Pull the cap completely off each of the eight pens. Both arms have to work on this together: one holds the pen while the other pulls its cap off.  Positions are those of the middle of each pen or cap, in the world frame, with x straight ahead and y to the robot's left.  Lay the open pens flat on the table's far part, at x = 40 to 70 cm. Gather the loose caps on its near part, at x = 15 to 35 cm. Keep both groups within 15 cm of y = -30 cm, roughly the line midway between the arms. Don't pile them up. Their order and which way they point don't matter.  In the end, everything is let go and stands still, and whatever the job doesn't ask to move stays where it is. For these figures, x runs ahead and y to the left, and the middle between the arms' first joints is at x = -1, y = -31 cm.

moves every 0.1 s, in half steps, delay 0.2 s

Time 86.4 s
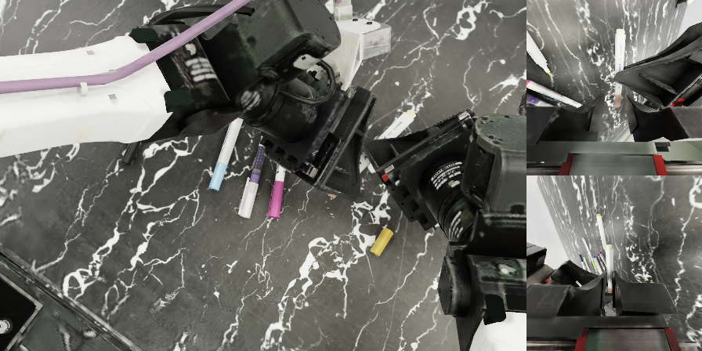C579 R529672296485570570557564448012 L518675287569571489558436450038

hold
hold
R500504500
R500508497
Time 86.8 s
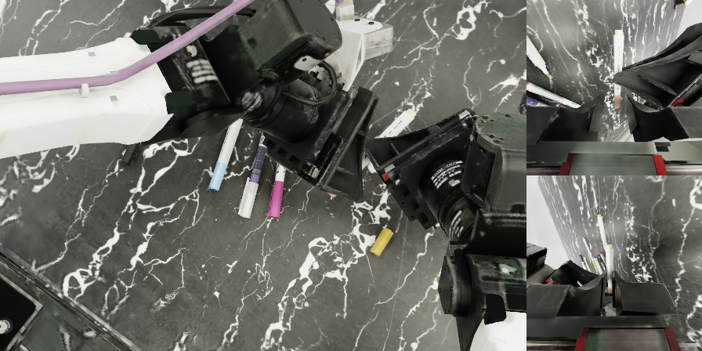C579 R529671296485570570557564449012 L518675287570571490558436449038

R500510497
R500510497
R499508496 L500498497500500500462
R499508496 L502496496500500500462
R499508496 L502496496500500500476
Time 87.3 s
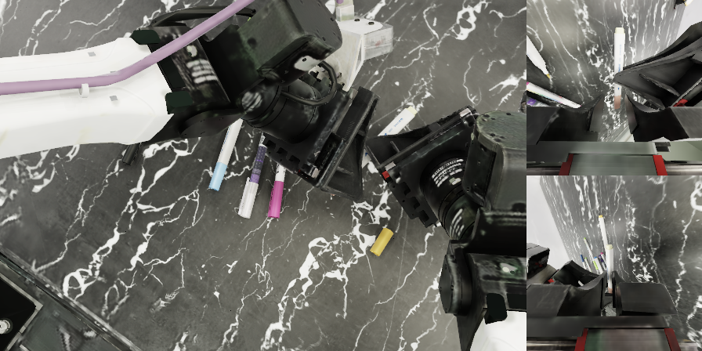C579 R529671296485569570557564449012 L518675287570571490558436449031

R499506498 L500498500501498502490
R514506514505506496490 L483498485495506507490
R532504531508512491490 L467498468490512510490
R546502545513516487490 L453498453486516514490
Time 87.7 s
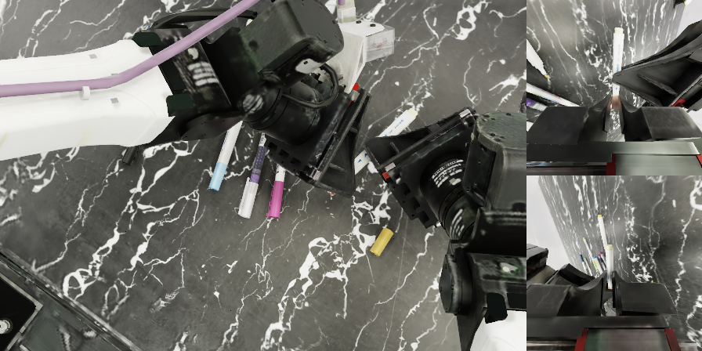C579 R530671296484570570557564449012 L519675286570571490558436449011

R563500560516522482490 L442496439482520516490
R575494566520524480490 L433492428480522516490
R575486566521524481490 L437484427481522512490
R564484536505508478490 L466476466501514512490
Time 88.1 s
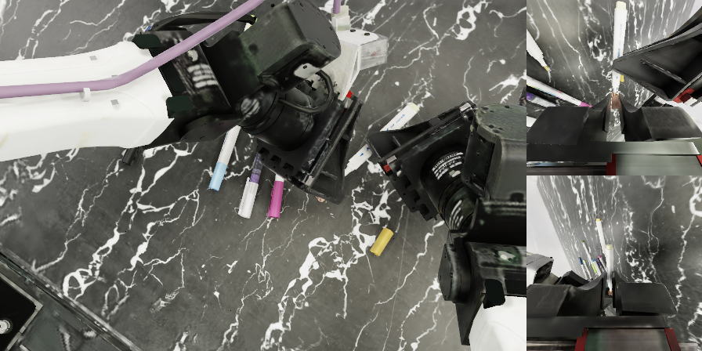C579 R532674299488570571557563447012 L514678284565575486561438450011

R560486511490494475490 L488474501520508515490
R560494489475486469490 L504480528533504520490
R564510468464482467490 L516480549543500522490
R561526452454482465490 L516492556547498527490
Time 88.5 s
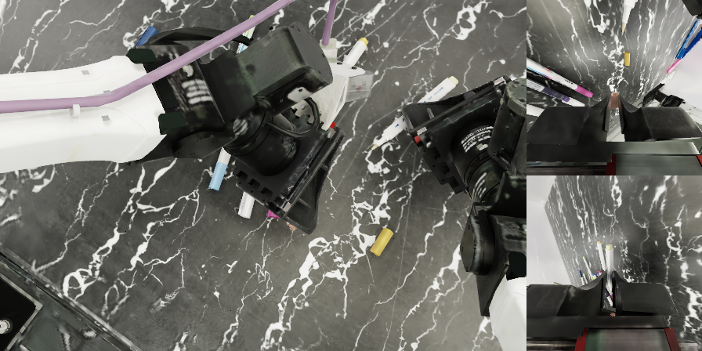C579 R540672305496568573559561446012 L508679278557579480563441449011

R558538441449480464490 L506510559546496532490
R557544437446480464490 L499522554548498536490
R557544437446480464490 L497524554548498536490
R553552441447482462490 L497528548550500534490
